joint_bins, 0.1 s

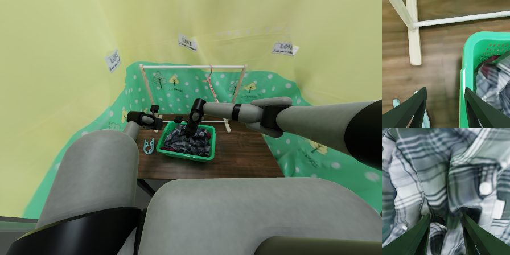R joints -55 8 -69 -76 29 60 -28, 508 68 138, 7 24 -97, 96 -29 -1, 37. L joints -3 34 2 -116 38 68 4, 568 269 160, 61 -9 -79, -16 -99 0, 44. Torso joints 681. Base. Camera 63 58 661, 69 -1 -72, -1 -100 0

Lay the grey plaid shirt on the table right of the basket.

127 129 128 127 129 129 128 0 128 128 128 128 128 128 128 128 128 128 128 128
